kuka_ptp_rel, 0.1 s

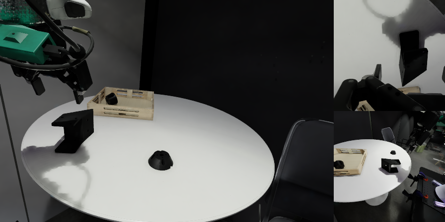R joints 12 -41 -16 -160 4 137 -30, 399 11 178, 30 21 -93, -44 90 7, 87. Camera 194 -374 319, 82 44 -36, 51 -85 12

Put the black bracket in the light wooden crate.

PTP_REL {A1 0.83, A2 1.06, A3 0.09, A4 0.03, A5 0.24, A6 1.11, A7 -0.53}
